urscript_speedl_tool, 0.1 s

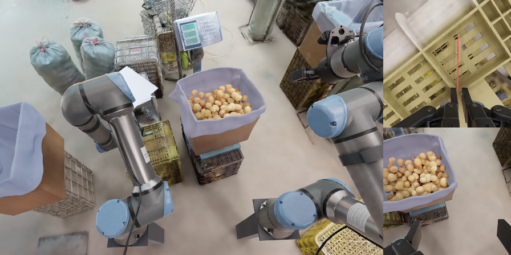R 368 553 494, -4 88 48, 100 2 5, 88. L -359 1231 612, 0 100 0, 33 0 94, 8. Camera 1754, -2 87 50, 100 3 0

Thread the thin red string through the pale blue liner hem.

speedl(in_tool([0.000, 0.000, 0.000, 0.00, 0.00, 0.00]), a=5) # right
rq_move(0) # right
speedl(in_tool([0.000, 0.000, 0.000, 0.00, 0.00, 0.00]), a=5) # left
rq_move(233) # left
